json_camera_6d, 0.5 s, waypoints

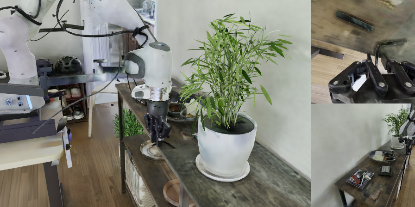R 4 135 1054, -3 93 37, 59 32 -74, 28. Camera 553, 1 -92 -39
{"arm": {"position": [0.004, 0.135, 1.054], "rotation": [0.807, -0.199, 0.557, 0.590, 0.317, -0.742], "gripper": 0.028}}

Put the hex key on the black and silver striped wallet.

{"arm": {"position": [0.009, 0.136, 1.057], "rotation": [0.810, -0.227, 0.541, 0.586, 0.327, -0.741], "gripper": 0.000}}
